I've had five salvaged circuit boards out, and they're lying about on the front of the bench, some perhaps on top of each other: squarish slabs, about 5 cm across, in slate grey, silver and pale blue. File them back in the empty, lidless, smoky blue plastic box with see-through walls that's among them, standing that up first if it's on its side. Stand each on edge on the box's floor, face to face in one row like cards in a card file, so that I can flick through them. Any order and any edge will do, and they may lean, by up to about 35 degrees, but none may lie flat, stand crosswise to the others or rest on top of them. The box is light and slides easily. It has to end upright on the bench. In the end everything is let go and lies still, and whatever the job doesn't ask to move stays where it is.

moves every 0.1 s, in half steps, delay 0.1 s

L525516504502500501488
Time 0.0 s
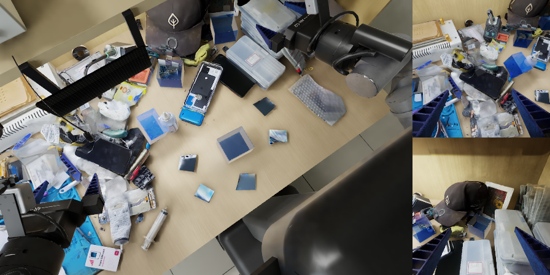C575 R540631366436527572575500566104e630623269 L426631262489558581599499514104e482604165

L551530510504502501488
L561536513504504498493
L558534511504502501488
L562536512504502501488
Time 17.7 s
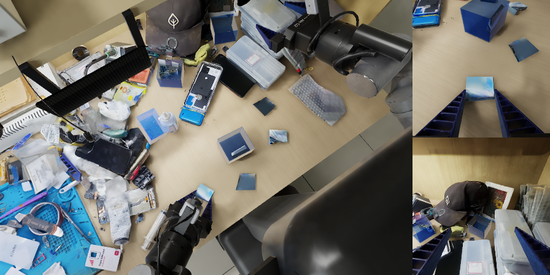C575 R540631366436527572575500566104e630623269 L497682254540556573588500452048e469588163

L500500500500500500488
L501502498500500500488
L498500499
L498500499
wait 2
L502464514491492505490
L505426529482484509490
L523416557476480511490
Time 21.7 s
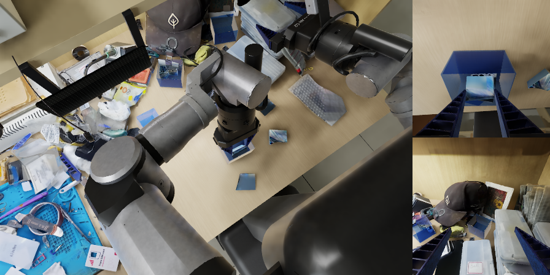C575 R540631366436527572575500566104e630623269 L522673286511597478589500545047e471595257

L503502497e499492504
Le498492506
hold
hold
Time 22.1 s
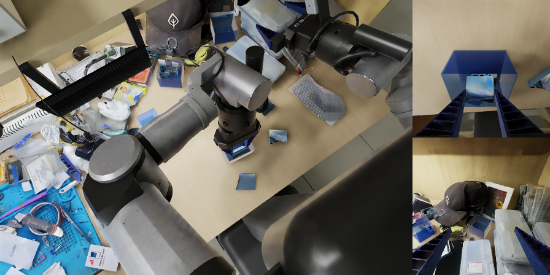C575 R540631366436527572575500566104e630623269 L522673285511597478589500545047e471595257

hold
L500498500498500499514
hold
L500498500
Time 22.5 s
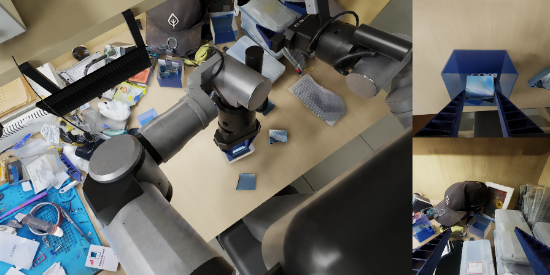C575 R540631366436527572575500566104e630623269 L522673285511597477589500545052e471595257

L500498500500500500496
L500486500
L500474500e491476508
L500454503e486466512
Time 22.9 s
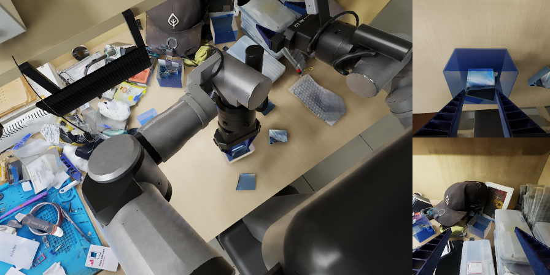C575 R540631366436527572575500566104e630623269 L522672285512597477589500546052e470594257

L499444502
L500462500
L500500500
L500500500
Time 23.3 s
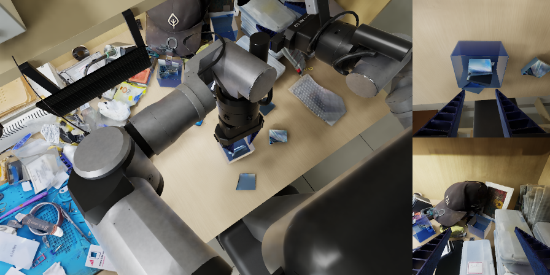C575 R540631366436527572575500566104e630623269 L522664286511597477589500545051e468589259

L500496500
L502494501
hold
hold
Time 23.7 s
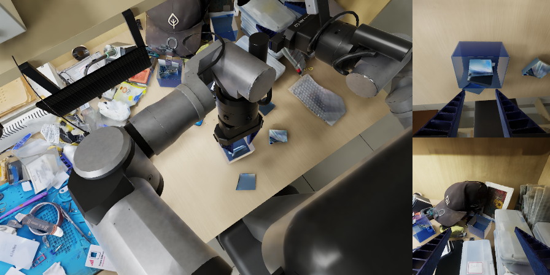C575 R540631366436527572575500566104e631622269 L522664286511597477589500545051e467588258

R506526461498484499483 L466492485507520503500
R511554419497468497483 L429488474516540505500
R522576402495464493474 L409486466521548506500
R520576401495464493482 L415488462521548506500
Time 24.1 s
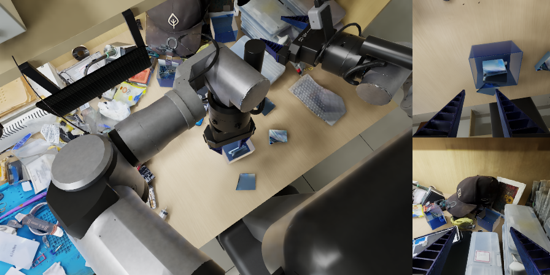C575 R541636356426527562564500576085e642615269 L512662283505598483596500528051e461585253

R520574401495464493478 L416488461523546503500
R522572399495464491486 L416488461524544502500
R524570399493466487489 L413486461533534501500
R527564399491468482495 L416486461541526497500
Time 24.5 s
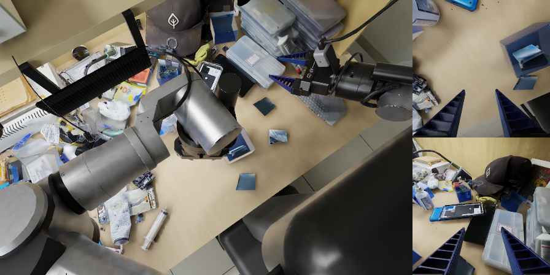C575 R545650336414533540542500591059e659599276 L494659277500600502600500497051e448576235

R529560397491470480500 L416486458543518494500
R530558396492470478500 L416486458546512493500
R528554394493468479500 L413484458547512492500
R527554396496468479500 L414486457546512491500
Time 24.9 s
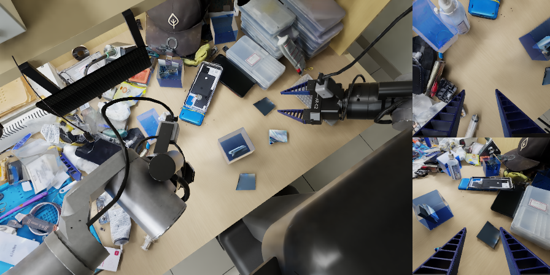C575 R551663315414547519522501598056e664589285 L476656271506593536599500483051e442560201

R522564412498474483500 L444496468527504496500
R517576424497478485500 L473504476507500498500e513476477
R511552460498488490500 L498502493
R503516490
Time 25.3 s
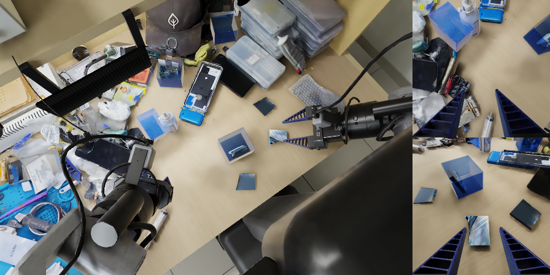C575 R555675298418557503504501600056e663588289 L467655266511586549598500479051e447548187

hold
hold
hold
R498506499500498500500
R494510498500496500500
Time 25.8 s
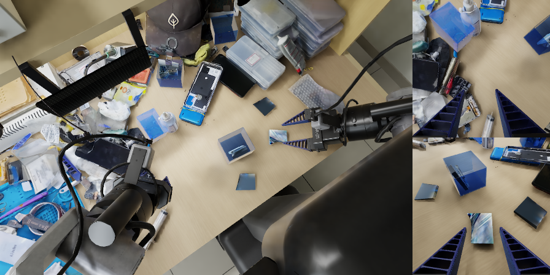C575 R555677297418558502503501600056e662589290 L467655266511586549598500479051e447548187

R497510497
R498510499
R500514500
R499510502
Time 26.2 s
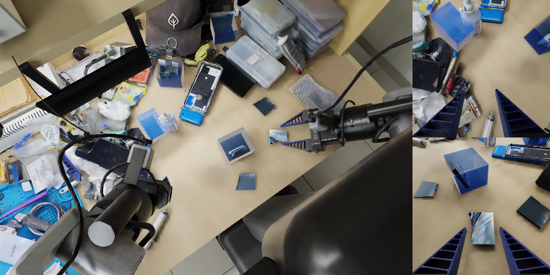C575 R555679297418558501502501600056e661590292 L467655266511586549598500479051e447548187

R500510500
R498512499
R500510500
R500508500
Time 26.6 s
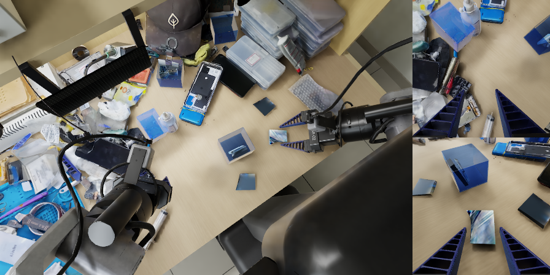C575 R555681297419558501502501600056e661591292 L467655266511586549598500479051e447548187

R500508500
R500506500500500500469
R500502500502500501469
R498500499502500501482
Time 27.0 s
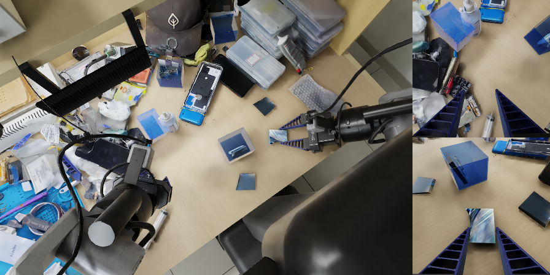C575 R555682297418558501502501600041e660592292 L467655266511586549598500479051e447548187

R500502497500500500487
R500500500500500500487
R500500500500500500487
R500500500
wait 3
R496456502499500494490
R492410504499502492490
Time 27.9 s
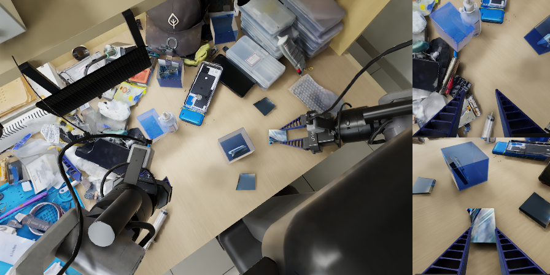C575 R555681297419559501502501600039e660592291 L467655266511586549598500479051e447548187

R460396509500506474490
R439416512498510455490
R420418520498512445490e367646560
R413416525499514435490e273666610
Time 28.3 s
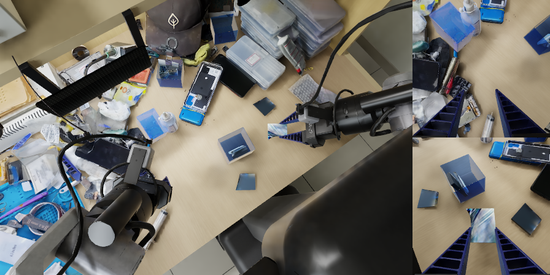C575 R550669298432573502506503600039e657594292 L467655266511586549598500479051e447548187

R408414521496520428490e194644639
R408412516494522421490e142566685
R414418505494532421490e141472702
R422426504497540423490e169402673
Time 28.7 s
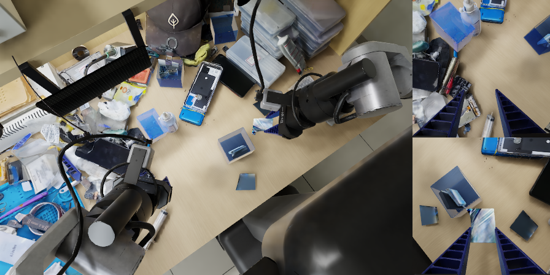C575 R538662299458591500520509598039e626610308 L467655266511586549598500479051e447548187

R442446502498548432490e233384612
R454466499499554443490e303400550
R465488492494552462490e385446506
R477506481486552473490
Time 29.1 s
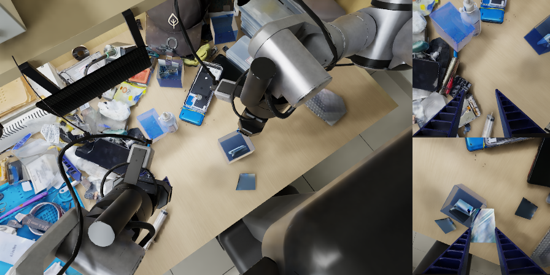C575 R527654297496600500553502585039e583597326 L467655266511586549598500479051e447548187

R479510475482552478490
R477510471479552481490
R477510471478552482490e478486498
R478510470477554484490e488482506
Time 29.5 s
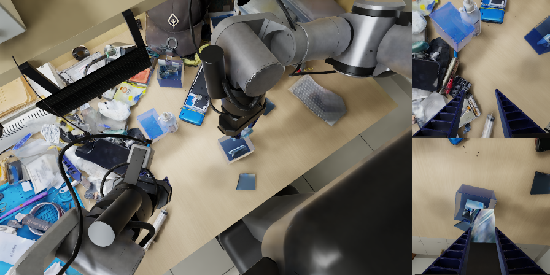C575 R523656291509598485581501559039e573597322 L467655266511586549598500479051e447548187

R486506492489530491490
R497502500497508497490
hold
hold
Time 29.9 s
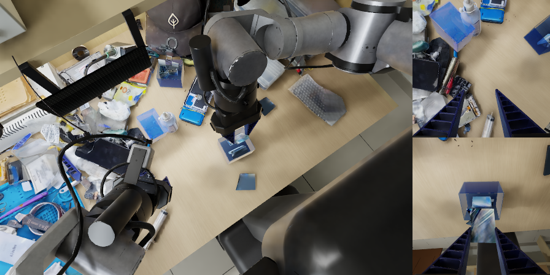C575 R521657288511596476590500543039e572595323 L467655266511586549598500479051e447548187

hold
R496518499
R493538499
R498552499
R503552500e499492504
R503552500e498488509
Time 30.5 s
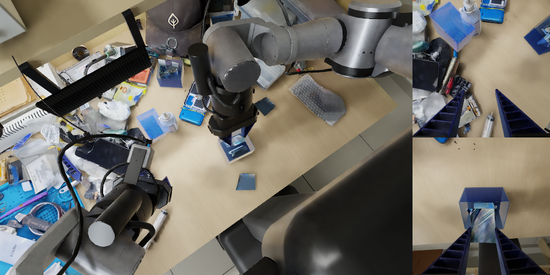C575 R519664288511596475590501543039e572597321 L467655266511586549598500479051e447548187

R504552508
R507534498
R509516489
R504506488
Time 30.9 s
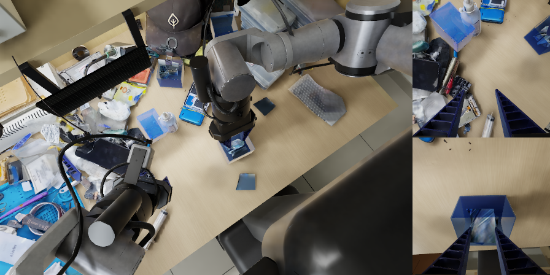C575 R520672288511596476590500543039e572596322 L467655266511586549598500479051e447548187

R503504490e497488507
R502502494e497486507
R503500503
hold
